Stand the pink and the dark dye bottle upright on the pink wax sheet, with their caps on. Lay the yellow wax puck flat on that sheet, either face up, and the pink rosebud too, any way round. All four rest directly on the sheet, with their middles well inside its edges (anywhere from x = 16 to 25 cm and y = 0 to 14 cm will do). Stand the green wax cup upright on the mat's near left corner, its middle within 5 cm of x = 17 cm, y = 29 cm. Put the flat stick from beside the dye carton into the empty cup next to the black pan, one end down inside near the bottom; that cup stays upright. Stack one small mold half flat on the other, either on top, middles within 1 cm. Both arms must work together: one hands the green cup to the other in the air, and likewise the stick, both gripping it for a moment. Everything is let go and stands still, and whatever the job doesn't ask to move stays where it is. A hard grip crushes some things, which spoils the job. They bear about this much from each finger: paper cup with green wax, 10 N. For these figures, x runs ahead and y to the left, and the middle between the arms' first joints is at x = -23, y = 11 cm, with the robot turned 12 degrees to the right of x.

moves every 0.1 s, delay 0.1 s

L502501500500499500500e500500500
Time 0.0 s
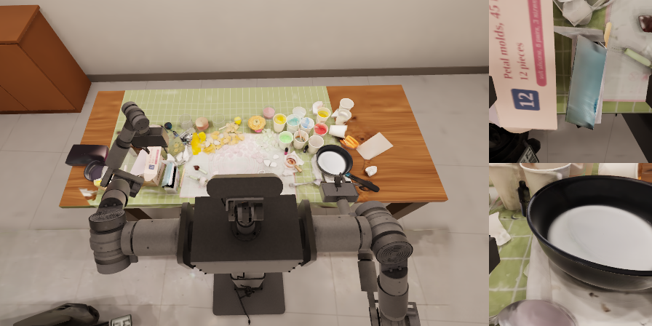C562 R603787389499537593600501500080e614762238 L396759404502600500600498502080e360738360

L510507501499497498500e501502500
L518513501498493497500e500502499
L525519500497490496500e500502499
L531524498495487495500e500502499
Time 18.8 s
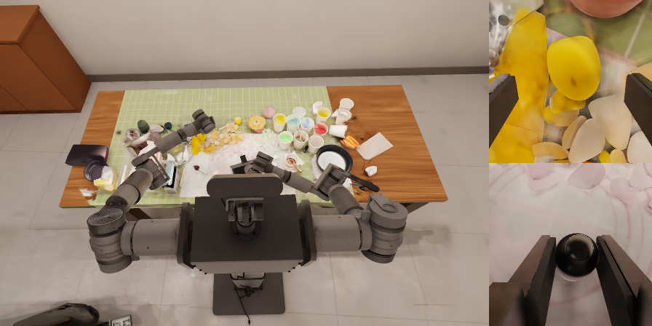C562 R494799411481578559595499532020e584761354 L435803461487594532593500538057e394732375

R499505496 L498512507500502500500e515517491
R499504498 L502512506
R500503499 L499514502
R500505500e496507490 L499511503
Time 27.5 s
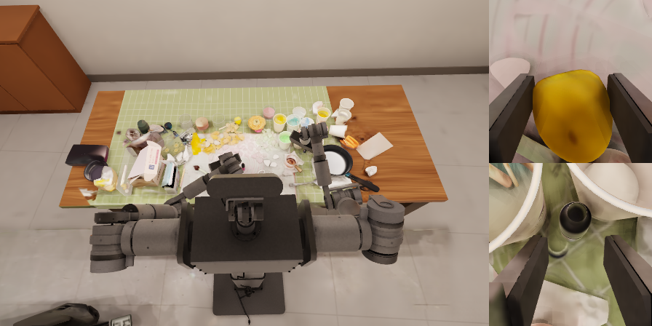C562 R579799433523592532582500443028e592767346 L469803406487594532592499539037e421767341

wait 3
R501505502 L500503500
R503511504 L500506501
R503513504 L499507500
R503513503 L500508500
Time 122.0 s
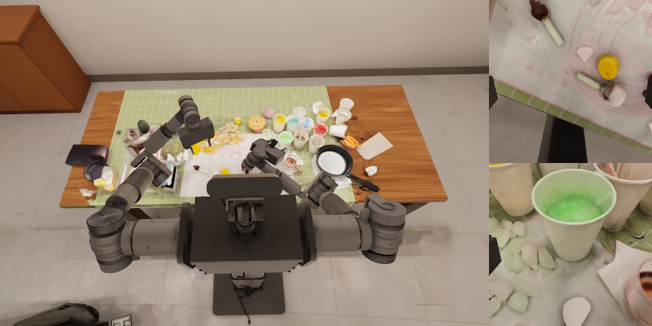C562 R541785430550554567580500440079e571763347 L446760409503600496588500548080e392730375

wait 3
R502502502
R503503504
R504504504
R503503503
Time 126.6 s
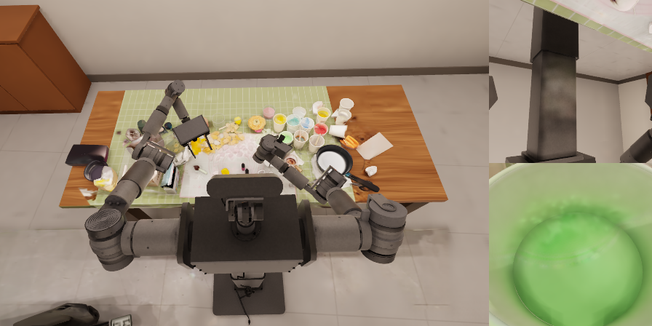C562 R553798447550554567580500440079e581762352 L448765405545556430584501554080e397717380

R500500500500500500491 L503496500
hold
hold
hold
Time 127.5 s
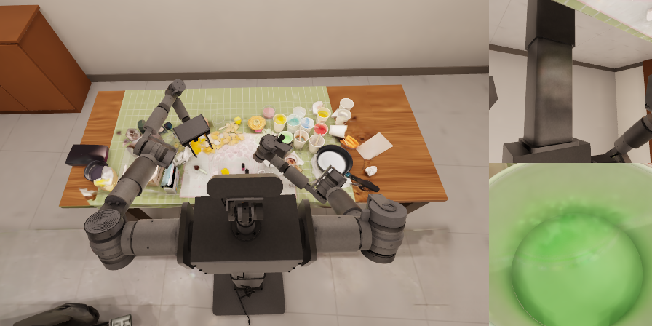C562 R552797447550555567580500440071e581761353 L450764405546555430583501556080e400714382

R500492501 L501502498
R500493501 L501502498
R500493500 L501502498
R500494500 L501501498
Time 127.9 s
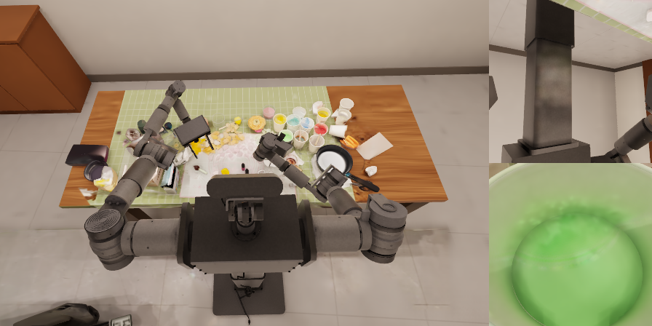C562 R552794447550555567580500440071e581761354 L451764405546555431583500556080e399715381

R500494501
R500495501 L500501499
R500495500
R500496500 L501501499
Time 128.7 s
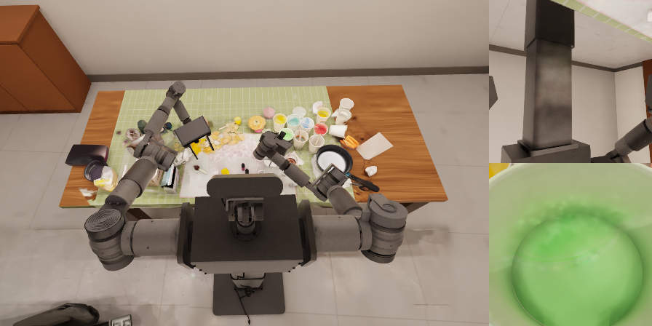C562 R552790447550555567580500440071e581760354 L451765404546555431583501556080e399717381

R500497501 L501500499
R500497500
R500497500 L500501499e496498501
R500498500
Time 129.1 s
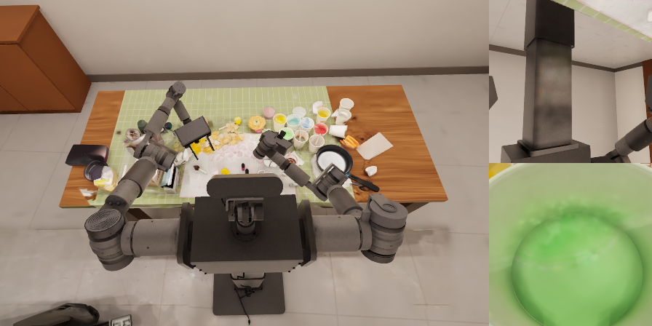C562 R552789447550555567580500440071e581760355 L451764403547554430583500556080e398718380

R500498500 L499501499
R500497500
R500497501 L501501499
R500497501
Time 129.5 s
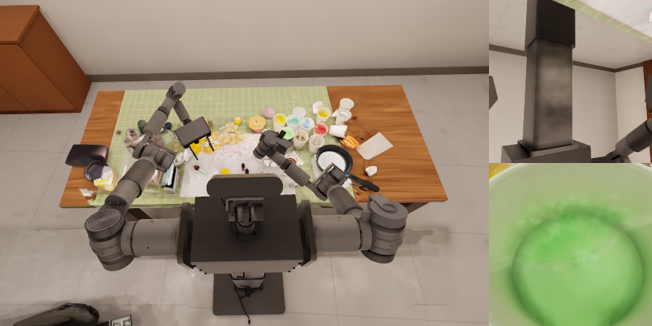C562 R552788447550555567580500440071e581760355 L451765403546555430583501556080e397718380

R500498500
hold
hold
hold
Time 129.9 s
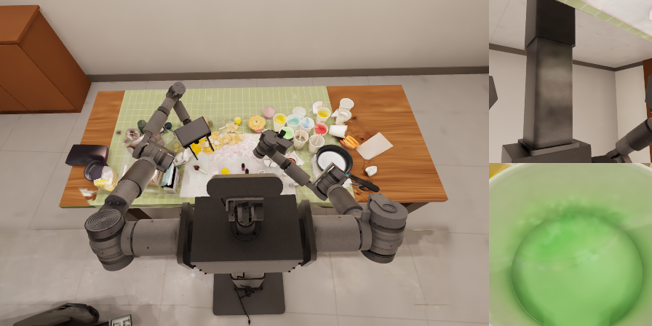C562 R552788447550555567580500440071e581759355 L451765403546555430583501556080e397718380

hold
R486499497499495500500e499501499
R448495487497483501500e493503495
R401488470497468502500e486505491
R366481445497455503500e480506487
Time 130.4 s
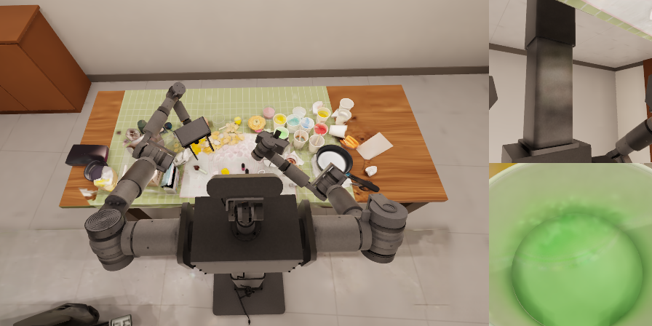C562 R533785442533557575592499461071e579760354 L451765403546555430583501556080e397718380

R352473418498448502500e478507484
R414482445500470502500e485504490
R421479434502470502500e486503490
R405471405503459501500e483504488
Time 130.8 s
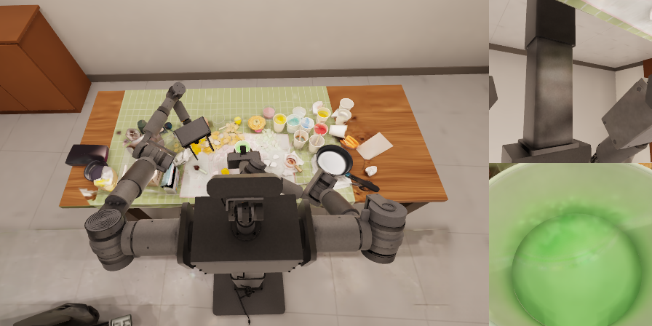C562 R488776414486558580598500517071e571762348 L451765403546555430583501556080e397718380

R412468397504460502500e482503487
R451478433503476501500e488502491
R482491472501491501500e495501496
R496498493
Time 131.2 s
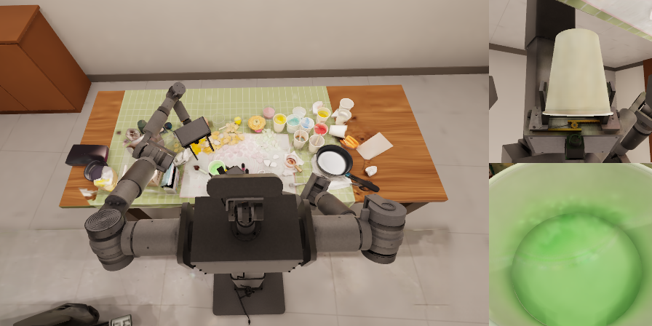C562 R464767384455555570584500554071e567763345 L451765403546555430583501556080e397718380

hold
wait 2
R495500507e498497503
R488500519e494493507
R487500522e494492507
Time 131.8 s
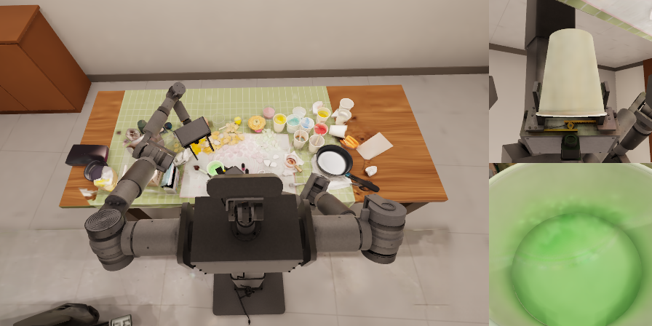C562 R461768387454555570584501555071e567762346 L451765403546555430583501556080e397718380

R494499512e496496504
R498499502
hold
hold
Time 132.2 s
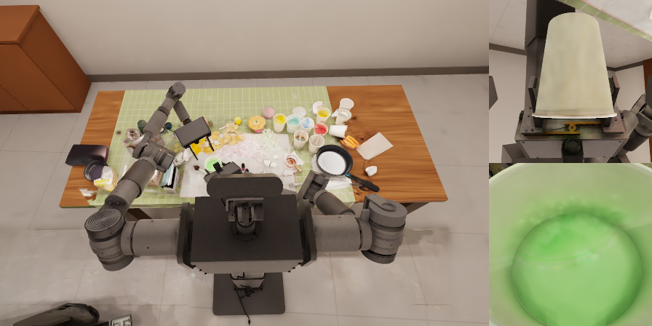C562 R460768390455555570584500554071e565761347 L451765403546555430583501556080e397719380

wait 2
L504502495
L507504490
L507506488
Re498509487 L507506488
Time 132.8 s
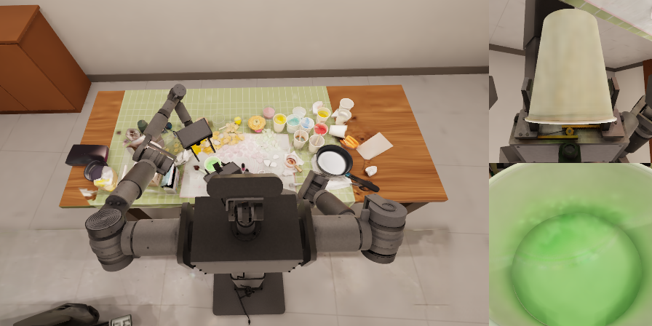C562 R460768390455555570584500554071e565761346 L453766400546555430583501556080e396723378

Re497510484 L508505488
R500502498 L508505489
L507506489
L505504492
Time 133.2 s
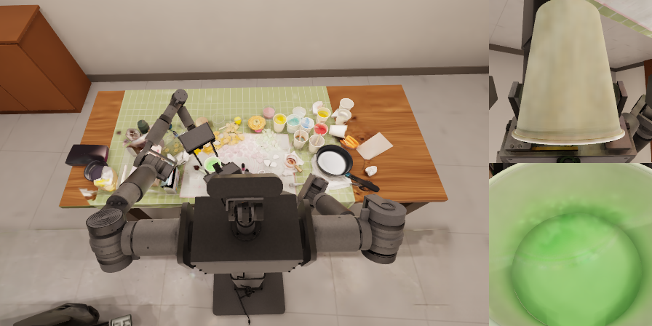C562 R460768390454555570584501554071e564763343 L457768396546555430583501556080e395730375

Re498508486 L505505492
Re497508485 L506507491
L506509489
L506509489
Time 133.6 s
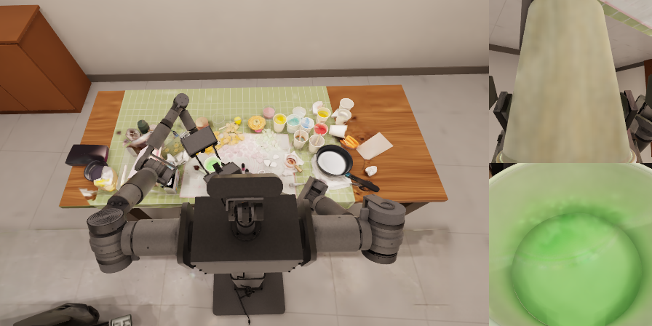C562 R460768389454555570584501554071e564765341 L459770392546555430583501556080e395734373

L504506492
L503504494
Re499505490 L503504495
Re498505490 L502503496
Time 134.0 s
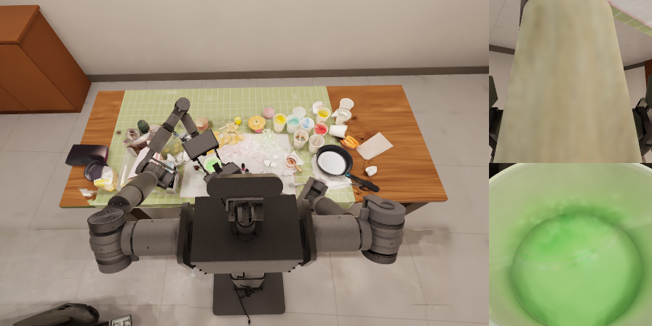C562 R460767390454555570584500555071e564765340 L460773390546555430583501556080e395737371

L501501498
L500500500500501500483
L500500500500501500483
L500500500500500500493
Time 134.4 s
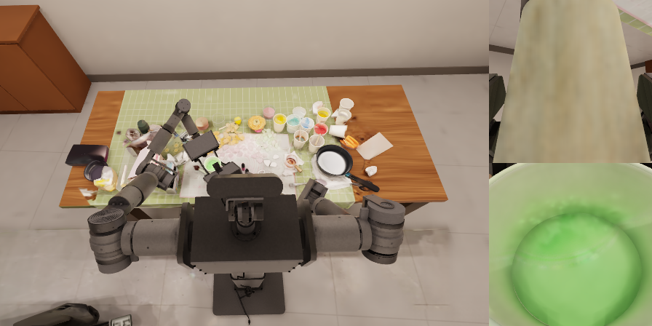C562 R460767390454555570584501554071e563766339 L461773389546555430583500555065e395738371

hold
hold
hold
hold
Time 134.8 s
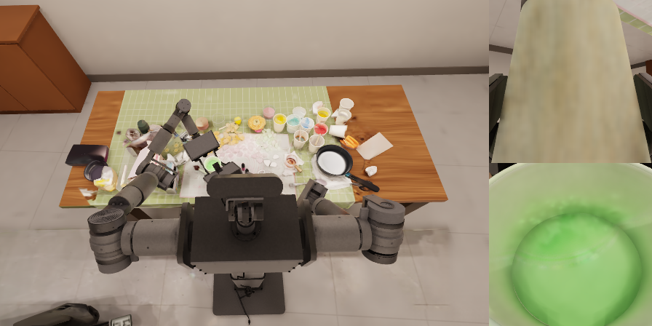C562 R460767390454555570584501554071e563766338 L461773389546555430583501555064e395738371

hold
L500499500
L500498500
hold
L500498500
Re499503494 L500498500
Re499503494 L500498500
R500501500500500500508
R501500501500500500508
hold
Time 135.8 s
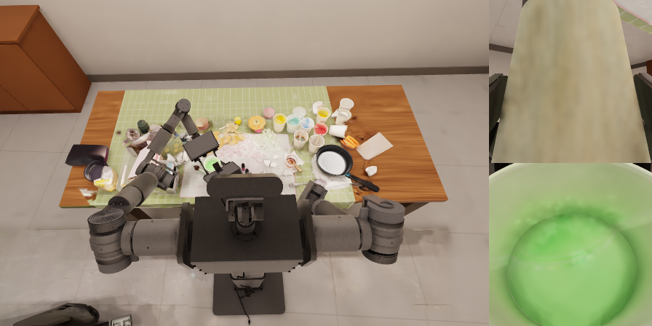C562 R460767390454554570584500554078e563766337 L460773389545555430584501555064e395738371

hold
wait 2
R502497495 L499499502
R505493491 L498497503
R506492490 L498496504
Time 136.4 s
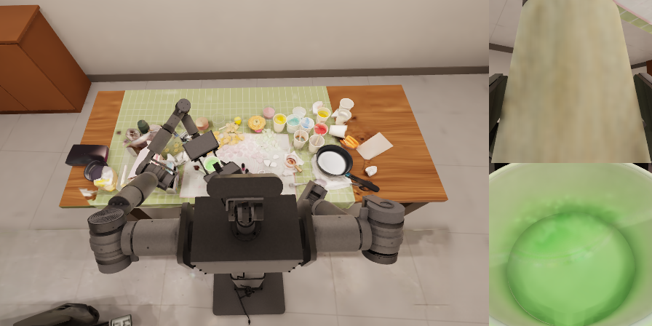C562 R460766388454555570584500554078e563767336 L460772389546555430583501555064e395738371

R506492491 L498497504
R505493491 L498497504
R505494492501499500500 L498497504
R504494493 L498497503
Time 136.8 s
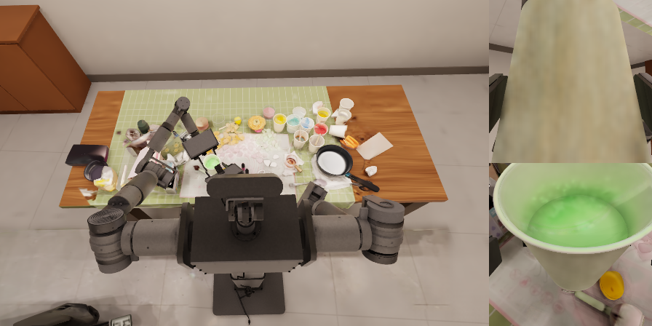C562 R462762384453554570583501555078e563767336 L460771391546555430583501556064e395736372

R504495494 L498497503
R504496494 L499498502
R503496495 L499498502
R503496495 L498498502
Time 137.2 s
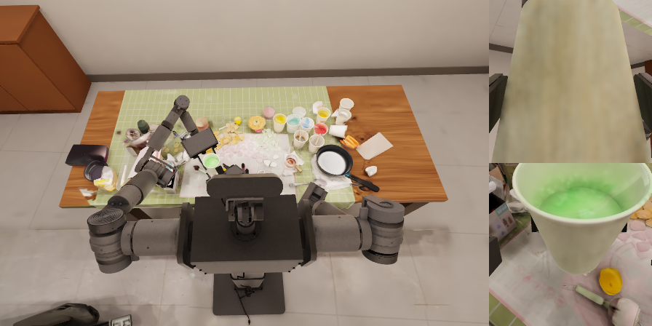C562 R464761382453554570583500555078e563767335 L459770392546555430583501556064e395735373

R502497497 L499499502
R501497499 L499499502
R500496499 L498499502
R500495499 L499500502
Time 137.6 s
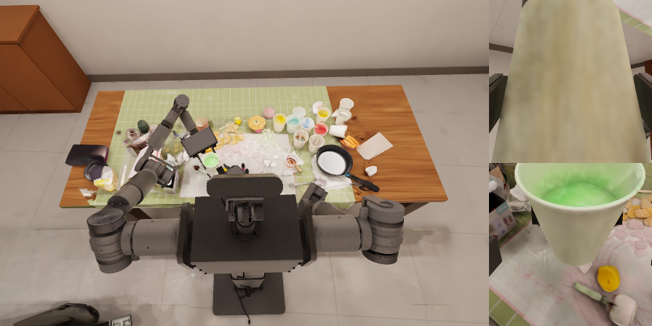C562 R465760381454555570583500555078e563767335 L459770393546555430583501556064e395734373

R500495500 L499500502
R500495500 L499500502
R500496500 L499500502
R500497499 L499499502
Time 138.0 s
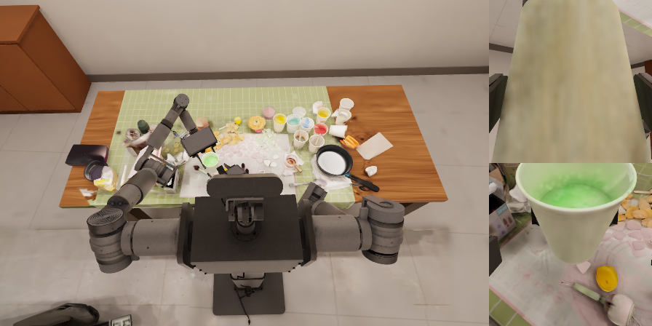C562 R465759381454554570583500555078e562767335 L458770393546555430583501556064e395733373

R500497500 L499499501
R500497500 L499500501
R500497500 L499500501
R500497499 L499500501
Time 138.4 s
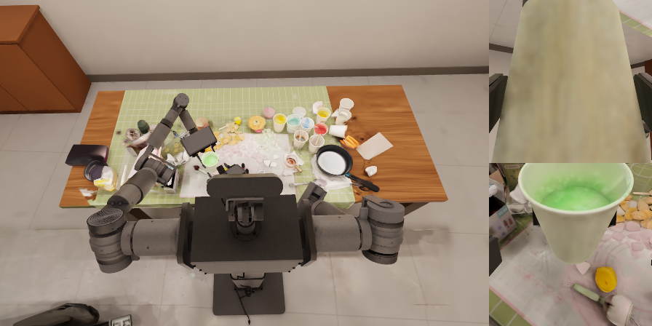C562 R465758381454554570584500555078e562766336 L458770394546555430583501556064e395733374

R500497499 L499500501
R500497500 L499500501
R500497500 L499500502
R500497500 L499500502
